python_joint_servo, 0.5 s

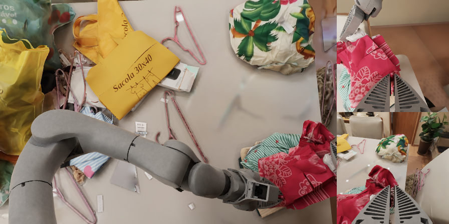R joints -119 -19 64 -151 42 -48 31, 288 -413 197, 70 16 -70, 23 -97 1, 9. L joints -11 24 91 -136 -73 54 17, 151 -252 167, -12 -69 -71, -98 18 0, 8. Camera 175 -27 1056, 24 9 -97, 2 -100 -9
right.servo_j([-2.081, -0.337, 1.115, -2.634, 0.730, -0.844, 0.549])
right.gripper.move(0.009)
left.servo_j([-0.186, 0.415, 1.594, -2.369, -1.279, 0.941, 0.288])
left.gripper.move(0.008)

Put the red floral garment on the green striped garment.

right.servo_j([-2.080, -0.339, 1.114, -2.633, 0.738, -0.850, 0.553])
right.gripper.move(0.004)
left.servo_j([-0.188, 0.417, 1.594, -2.369, -1.279, 0.941, 0.288])
left.gripper.move(0.003)
